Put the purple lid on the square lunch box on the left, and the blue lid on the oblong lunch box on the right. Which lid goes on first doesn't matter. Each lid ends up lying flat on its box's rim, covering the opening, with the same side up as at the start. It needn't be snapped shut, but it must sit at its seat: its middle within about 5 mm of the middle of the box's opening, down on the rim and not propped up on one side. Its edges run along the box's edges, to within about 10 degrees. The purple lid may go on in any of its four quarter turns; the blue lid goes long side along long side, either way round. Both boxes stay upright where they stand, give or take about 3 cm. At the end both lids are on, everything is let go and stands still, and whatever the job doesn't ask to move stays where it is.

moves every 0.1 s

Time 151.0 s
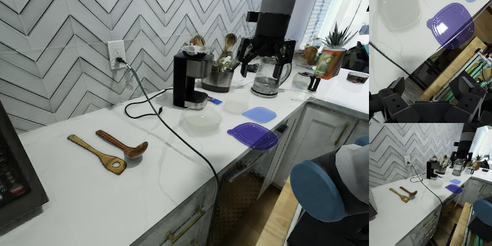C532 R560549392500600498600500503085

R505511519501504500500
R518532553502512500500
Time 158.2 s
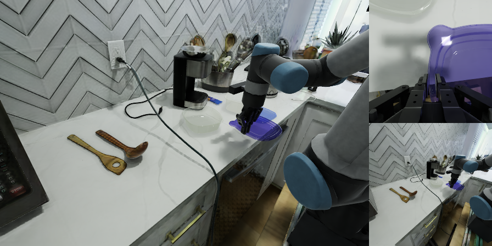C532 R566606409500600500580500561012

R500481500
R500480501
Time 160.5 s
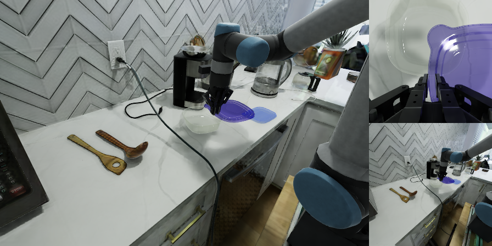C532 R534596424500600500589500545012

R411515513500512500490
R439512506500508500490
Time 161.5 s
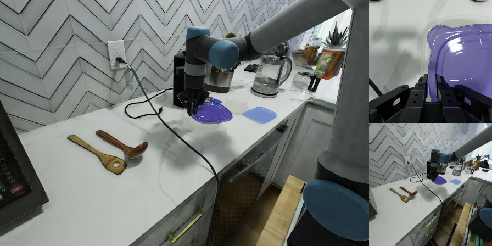C532 R515599427500600500593500536011

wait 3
R497501502
R494502504
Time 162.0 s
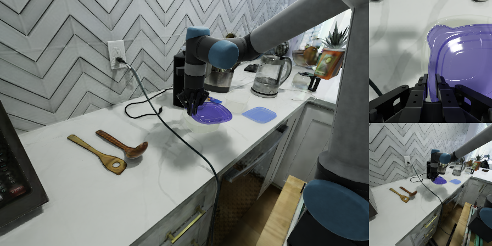C532 R515600427500600500593500536011

R491503506
R489503507
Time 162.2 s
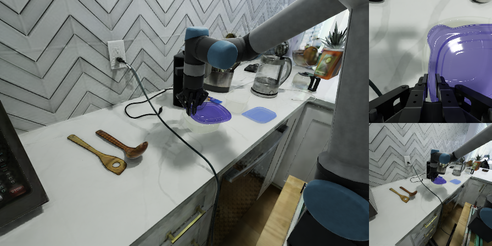C532 R514600428500600500593500536011

R489503507
R492503505
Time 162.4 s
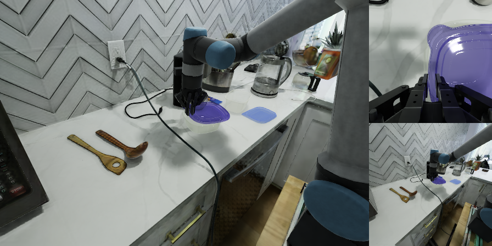C532 R513600428500600500593500537011

R492503504
R493504504
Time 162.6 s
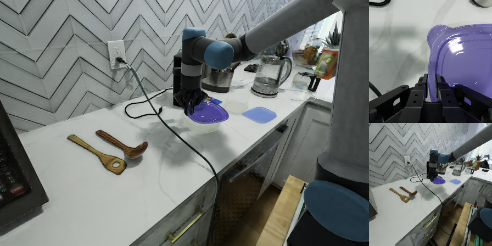C532 R512601429500600500593500537011

R493504504
R493504504
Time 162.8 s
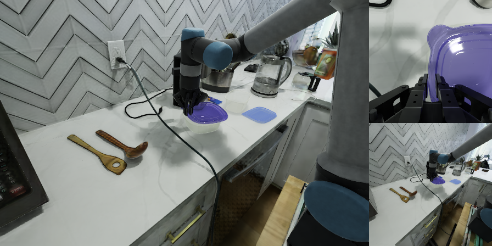C532 R511601429500600500593500537011

R494504504
R494504503
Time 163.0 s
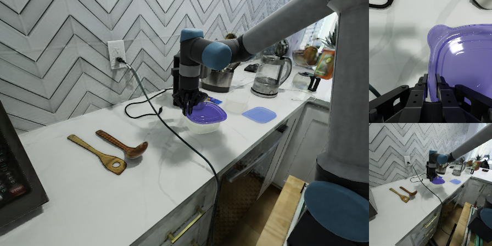C532 R510602430500600500593500537011

R495503503
R496502502
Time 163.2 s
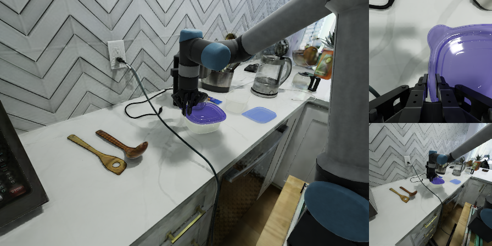C532 R510602430500600500593500537011

R497503502
R497503502
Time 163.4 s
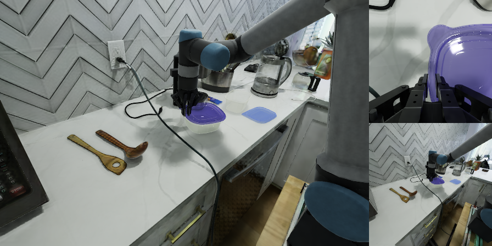C532 R509602430500600500593500537011

R498504501
R498504501
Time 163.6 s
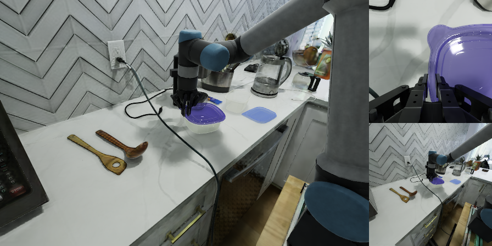C532 R509603431500600500593500537011

R498504501
R498504501
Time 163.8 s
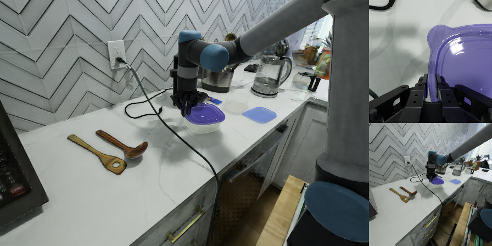C532 R509603431500600500593500537011

R498503501
R499503501
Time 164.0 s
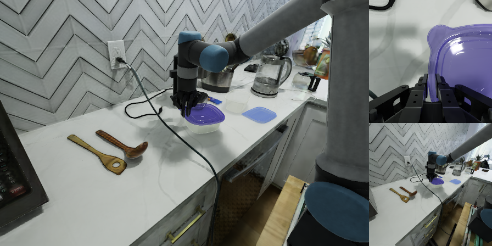C532 R509604431500600500593500537011

R499503500
R500503500
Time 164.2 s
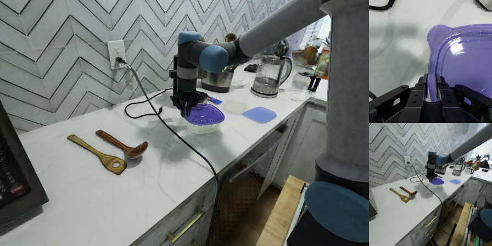C532 R509604431500600500593500537011

R500504500
R500504500
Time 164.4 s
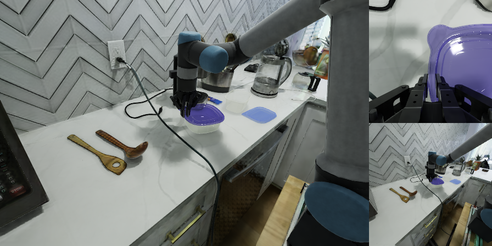C532 R508604431500600500593500537011

R500505499
R501504499
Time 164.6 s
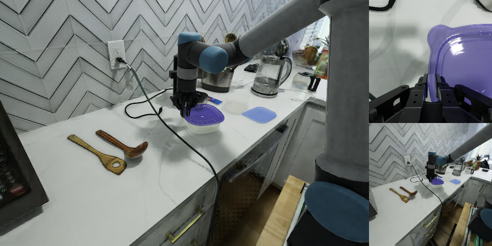C532 R508605431500600501593500537011

R501504499
R501503499
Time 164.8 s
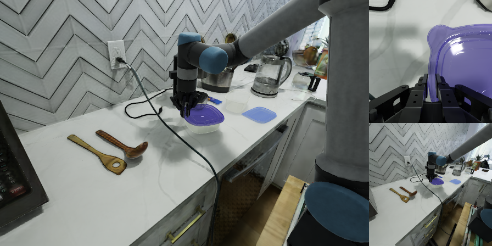C532 R508605431500600501593500537011

R501502499
R501502499
R501502499
R501501499
hold
R500500499499500500514
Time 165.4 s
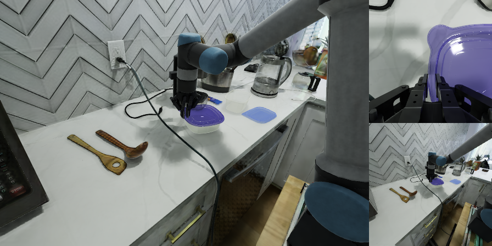C532 R508605431500600500593500537011

R500500499500500500510
R500496499500500500515
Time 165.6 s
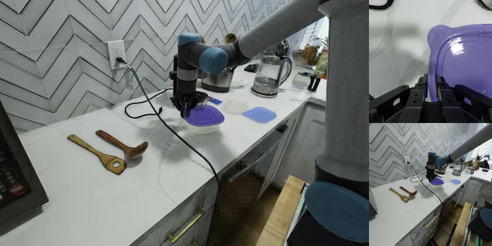C532 R508605431500600500593500537012

R500493500500500500515
R500487500500500500514
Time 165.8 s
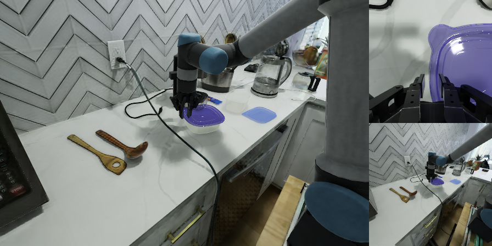C532 R509605431500600500593500537023

R500481500
R499479501
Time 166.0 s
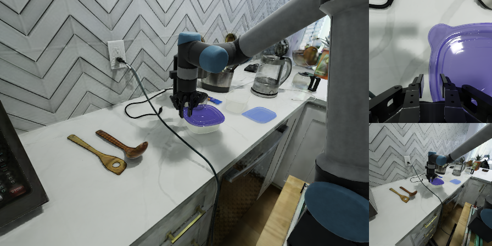C532 R509604430501600500593500537026

R499476502
R499474502
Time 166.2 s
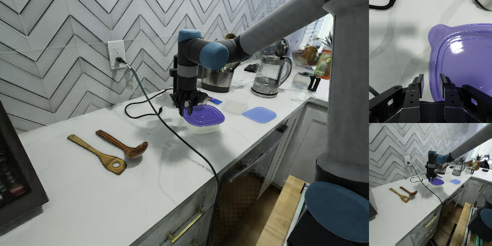C532 R509602430501600499593500537026

R499476502
R499481502
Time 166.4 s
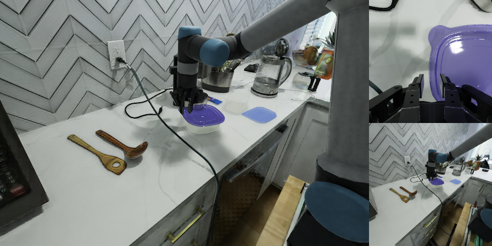C532 R509599430501600499593500537026

R499486502
R499490502
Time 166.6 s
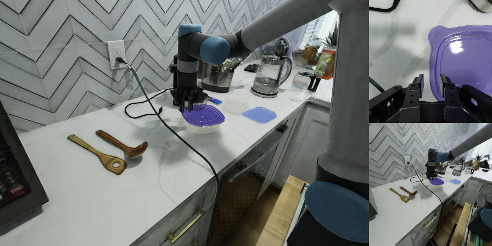C532 R509598430501600499593500537026

R499493502
R499494502
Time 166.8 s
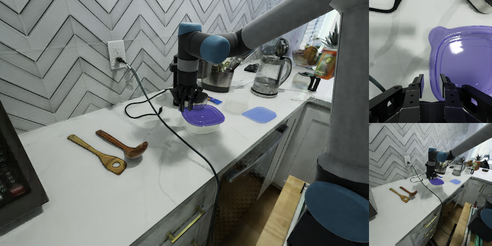C532 R509597430500600500593500537026

R499496502
R499498501
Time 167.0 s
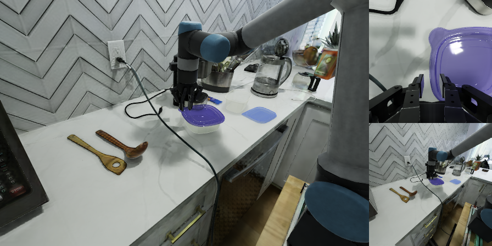C532 R509596431500600500593500537026

hold
hold
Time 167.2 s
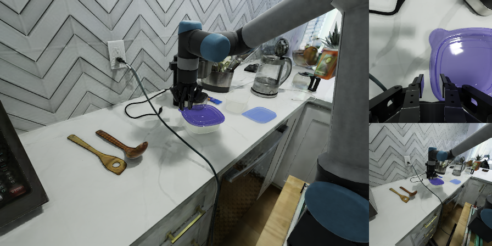C532 R508596431500600500593500536026

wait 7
R505501502499501500500
R517497508499505501500
R536492518498510502500
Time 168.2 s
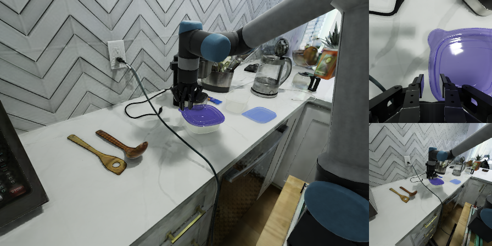C532 R510596432500600500594500535026

R560485527498517503500
R584479535497524505500
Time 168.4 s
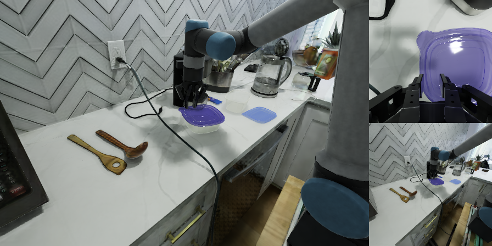C532 R516595435499600499595502530026

R607474538497531506500
R625471537497536508500
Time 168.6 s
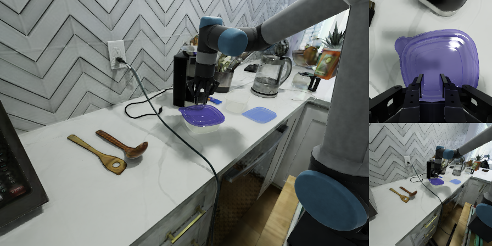C532 R527592440496600498598504518026

R601476526498529506500
R610476520498532507500
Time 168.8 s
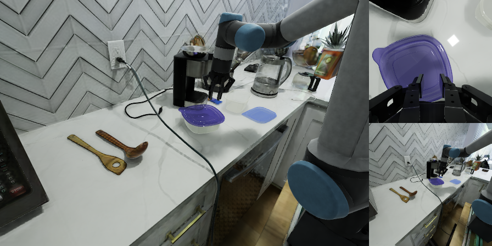C532 R542589444493600498600507504026

R617476512499535508500
R629476505499540509500
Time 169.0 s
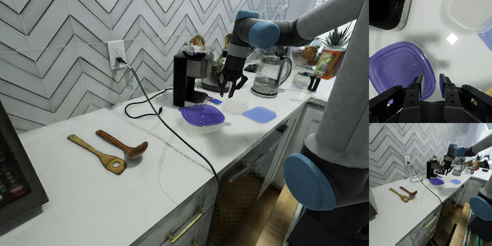C532 R555586446490599499599510491026

R603481501499533508500
R605482493500535508500
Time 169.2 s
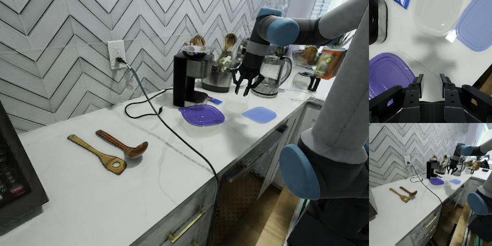C532 R569584446486599500596514475026

R602484486500536508500
R605485480501538509500
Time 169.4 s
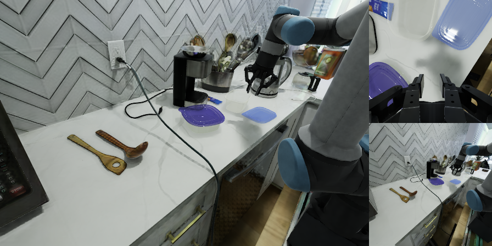C532 R581582445483598502591517462026

R602487474501539509500
R593489472502537508500
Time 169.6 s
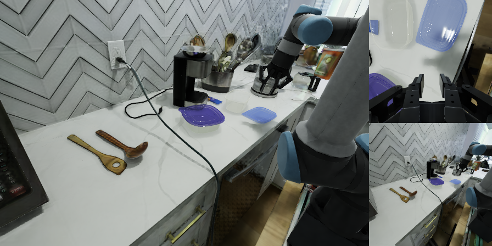C532 R594580443480598506583520448026

R578492471502533507500
R562494474502528506500
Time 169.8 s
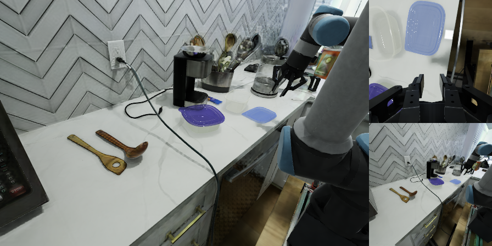C532 R604579439478597510574523437026

R544496480502520504500
R527498486501513503500
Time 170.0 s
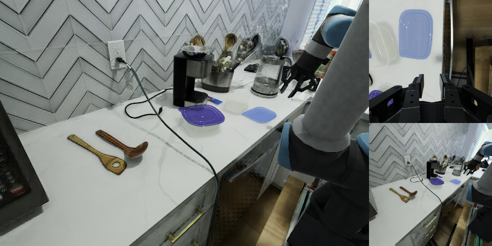C532 R610578437477596513567525430026

R515499492501508502500
R507499495500504501500
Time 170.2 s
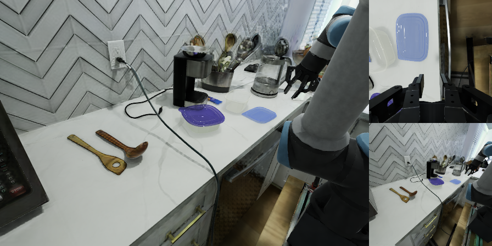C532 R612578436477596514564526428026

R503499497
R501499498
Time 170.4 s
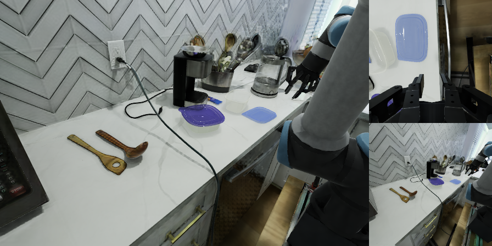C532 R613578436477596514563526427026

hold
hold
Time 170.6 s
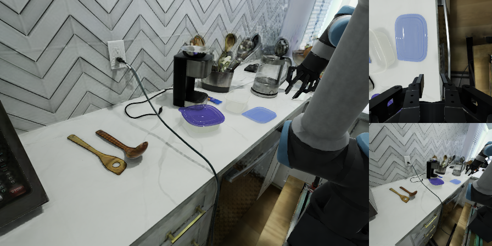C532 R613578435477596514563526427026

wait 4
R501505503
R503515512497500497500
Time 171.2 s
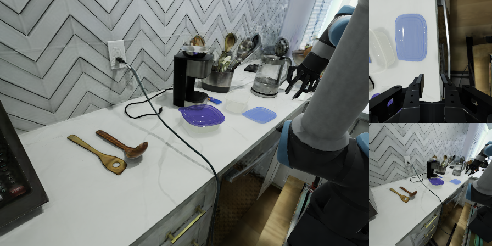C532 R613578435477596514563526427026

R505531524494501494500
R506550537491501490500
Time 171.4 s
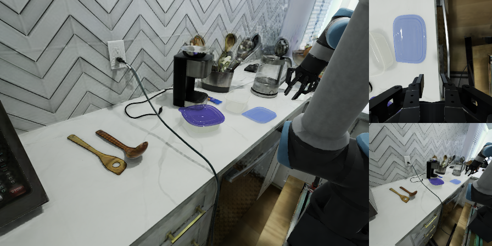C532 R614581437478597512563523426026

R504567548490502486500
R500580553490502484500
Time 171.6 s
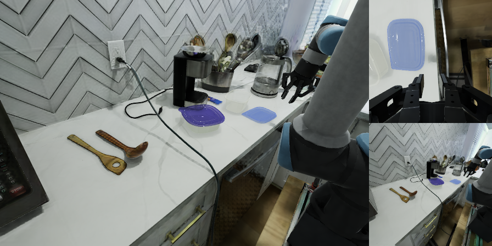C532 R614589442483598508564517425026

R495586553491502483500
R491582547493502484500
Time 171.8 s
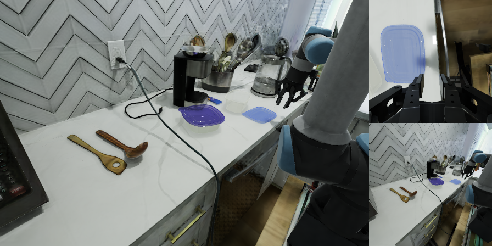C532 R614599449490599504564509424026

R491567537495502487500
R492546525497501491500
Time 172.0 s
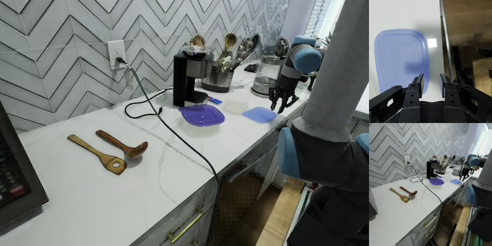C532 R613607453496600501564503423026

R495528516498500494500
R497515509499500497500
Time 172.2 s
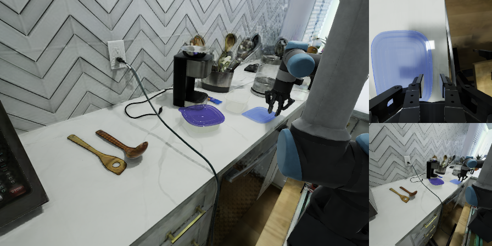C532 R612611455499600500563501423026

R498507506
R499504504
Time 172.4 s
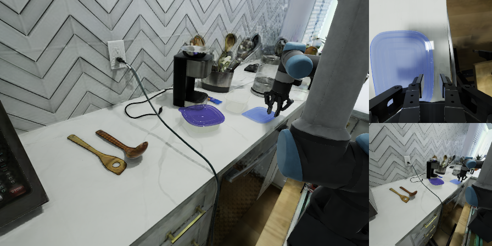C532 R612613456500600500563500423026

R499502503
R500501502
